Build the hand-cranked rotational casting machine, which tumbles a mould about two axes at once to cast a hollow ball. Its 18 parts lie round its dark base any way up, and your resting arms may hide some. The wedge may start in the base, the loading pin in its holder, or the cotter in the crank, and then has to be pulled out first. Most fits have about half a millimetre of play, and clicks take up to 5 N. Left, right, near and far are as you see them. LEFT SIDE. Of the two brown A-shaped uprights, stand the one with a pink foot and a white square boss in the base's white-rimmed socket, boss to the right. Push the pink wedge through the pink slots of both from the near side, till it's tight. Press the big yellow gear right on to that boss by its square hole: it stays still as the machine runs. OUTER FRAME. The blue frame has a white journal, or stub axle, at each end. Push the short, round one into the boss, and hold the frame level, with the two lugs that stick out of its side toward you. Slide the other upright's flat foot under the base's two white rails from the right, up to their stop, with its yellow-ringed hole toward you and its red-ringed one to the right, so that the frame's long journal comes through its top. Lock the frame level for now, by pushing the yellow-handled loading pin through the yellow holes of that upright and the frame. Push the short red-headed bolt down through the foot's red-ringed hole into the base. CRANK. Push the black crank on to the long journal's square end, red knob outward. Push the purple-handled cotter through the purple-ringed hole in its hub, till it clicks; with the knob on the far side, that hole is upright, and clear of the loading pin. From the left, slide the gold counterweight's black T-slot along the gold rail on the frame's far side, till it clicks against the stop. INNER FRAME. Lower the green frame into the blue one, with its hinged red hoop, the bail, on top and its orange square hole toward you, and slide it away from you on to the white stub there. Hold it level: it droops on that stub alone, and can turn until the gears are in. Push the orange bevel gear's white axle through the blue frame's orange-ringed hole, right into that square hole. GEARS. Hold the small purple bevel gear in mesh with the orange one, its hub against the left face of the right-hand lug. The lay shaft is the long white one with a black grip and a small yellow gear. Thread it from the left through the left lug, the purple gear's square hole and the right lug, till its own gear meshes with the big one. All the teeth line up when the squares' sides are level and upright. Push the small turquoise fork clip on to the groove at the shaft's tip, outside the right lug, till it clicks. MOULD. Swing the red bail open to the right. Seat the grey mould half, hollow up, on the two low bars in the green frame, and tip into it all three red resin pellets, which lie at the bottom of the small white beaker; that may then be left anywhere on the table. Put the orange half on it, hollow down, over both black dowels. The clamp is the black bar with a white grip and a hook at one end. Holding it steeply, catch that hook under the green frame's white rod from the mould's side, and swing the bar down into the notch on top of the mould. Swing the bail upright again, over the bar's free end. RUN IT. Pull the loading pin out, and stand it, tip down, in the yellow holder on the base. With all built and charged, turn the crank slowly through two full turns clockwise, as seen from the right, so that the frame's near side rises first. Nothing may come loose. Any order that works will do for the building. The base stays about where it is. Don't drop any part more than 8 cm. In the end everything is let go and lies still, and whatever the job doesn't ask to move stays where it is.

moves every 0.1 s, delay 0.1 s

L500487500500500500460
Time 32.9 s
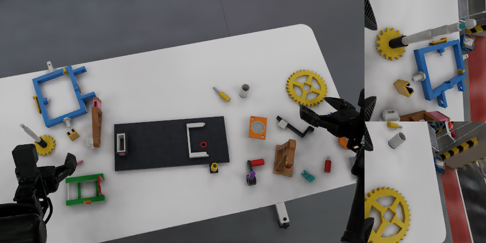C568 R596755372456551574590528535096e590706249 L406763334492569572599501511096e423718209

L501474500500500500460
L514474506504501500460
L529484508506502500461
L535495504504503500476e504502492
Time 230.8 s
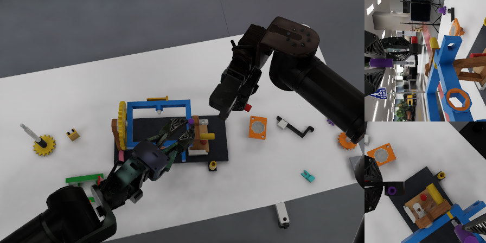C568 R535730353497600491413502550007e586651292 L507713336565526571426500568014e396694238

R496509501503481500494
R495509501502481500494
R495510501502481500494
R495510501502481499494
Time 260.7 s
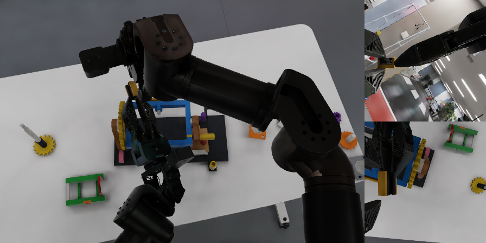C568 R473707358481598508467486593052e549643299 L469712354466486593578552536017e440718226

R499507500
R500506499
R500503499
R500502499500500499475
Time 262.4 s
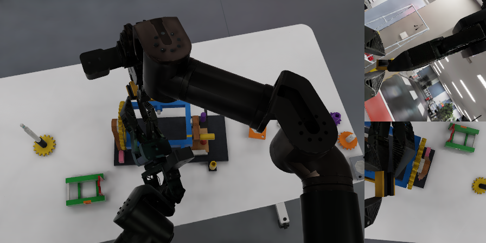C568 R473710358481598507467487594040e548644299 L469711354466485593578551537024e440718226

L500502500
L501502500
L501502500
L502502498
L502502495
L503502492
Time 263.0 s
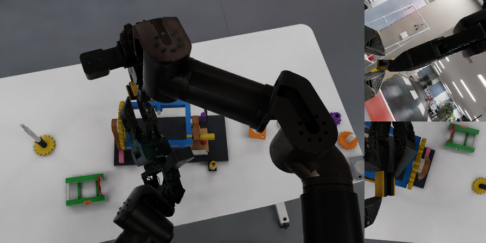C568 R473710358481598507467487594040e548644299 L469711354466486593578551536025e440718226

L503501492e489498505
L504501489e487498506
L506498487
L508500485
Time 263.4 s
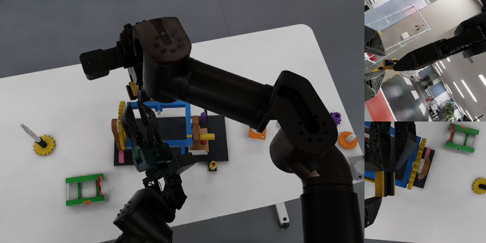C568 R473710358481598507467487593040e548644299 L470712350466486593578551536025e437718226

L506503486
L504502488e493499501
L503501490e491498504
L504498493
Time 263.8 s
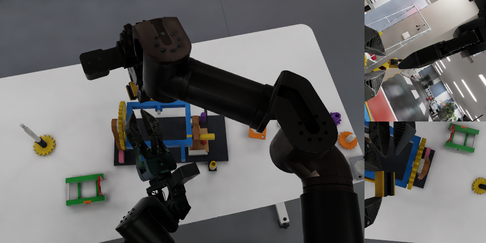C568 R473710358481598507467487593040e548644299 L472714345466486593578551536025e436718224

L503498495
L502501495
L502501493
L503501492e494498504
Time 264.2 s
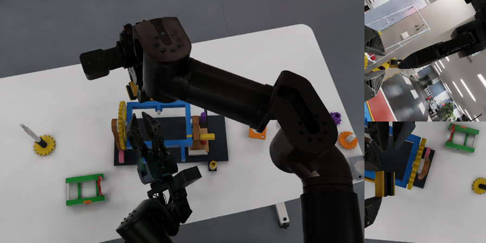C568 R473710358481598507467487593040e548644299 L473713343466486593578551536025e434718224

L502500495e494498506
L502498500
L501498500
hold
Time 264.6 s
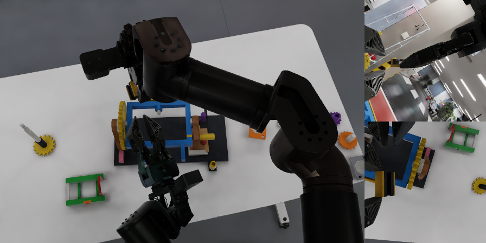C568 R473710358481598507467487593040e548644299 L474714342466486593578551536025e433717225

hold
R499503503502495499490 L496500492497502497500
R498507505504491498490 L492501484494504493500
R499511507506488496490 L488502479491505490500
R500513507506485495490 L487502477489506488500
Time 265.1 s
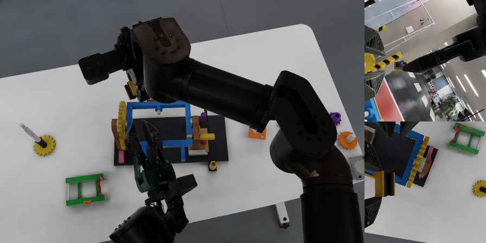C568 R472711360482598510458483589040e548644299 L472714338469494595583548530025e429717221

R500513507506484495490 L487500478489506486500
R500511507507484495490 L487500479489505486500
R500511505507484494490 L487500481488504487500
R501510505506484494490 L488499482487504487500
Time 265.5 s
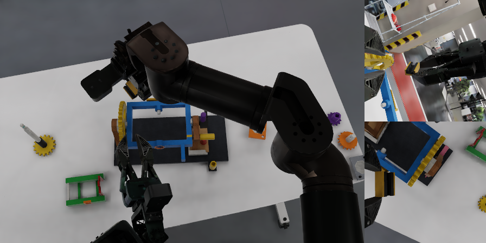C568 R471715362486598517436478574040e548645299 L469716329479516597593535514025e422717211

R500508507506484494490 L487498484488503487500
R500508507506484494490 L485498485488503487500e502501486
R499508506506484493490 L484499487487502487500e509503490
R500508506506484493490 L481497489487501487500
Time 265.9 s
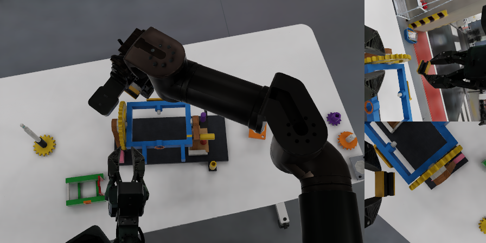C568 R470719364489597522419478554040e547645299 L466717321491538592598517502025e423718205

R499508506506484493490e493506499 L479498492487500487500
R500508506506485492490e492506499 L476498494487499488500e536506517
R498511504504485492490 L478499498490492485500e554505517
R499507502502491496490 L482499504495491491500
